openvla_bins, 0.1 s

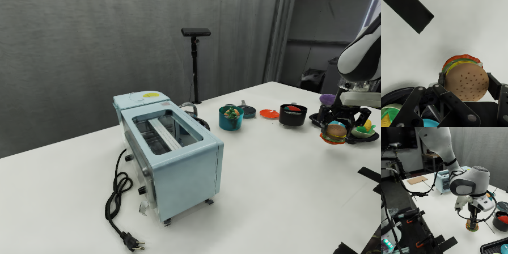R 525 21 680, 3 86 50, -97 -10 23, 67. Camera 458, -2 -86 -50

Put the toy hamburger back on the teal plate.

129 127 129 128 128 128 81
